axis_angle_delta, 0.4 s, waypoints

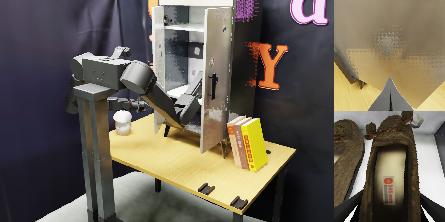R 652 -205 396, 74 2 -68, 6 -100 3, 70. L 399 99 279, 78 -57 -26, -59 -81 0, 0. Camera -984 -1206 952, 72 61 -34, 65 -76 0

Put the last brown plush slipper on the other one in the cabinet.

right position: 1.0 -0.7 -2.4; rotation: 0.44 0.87 -0.21 3.0; gripper: 10.0
left position: 0.0 0.0 0.0; rotation: 0.85 -0.48 -0.21 0.1
